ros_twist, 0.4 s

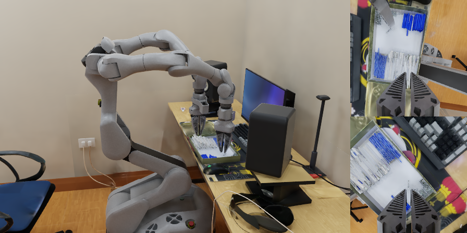R 578 -197 43, 0 0 -100, 77 -63 0, 14. L 476 -29 78, 0 0 -100, -98 -19 0, 13. Camera 90 -1757 823, 14 93 -34, 99 -14 0

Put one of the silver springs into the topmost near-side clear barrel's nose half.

right_twist: {linear: {x: 0.008, y: 0.008, z: -0.004}, angular: {x: 0.00, y: 0.00, z: 0.00}}
right_gripper: {position: 0.015}
left_twist: {linear: {x: 0.000, y: 0.000, z: 0.000}, angular: {x: 0.00, y: 0.00, z: 0.00}}
left_gripper: {position: 0.014}
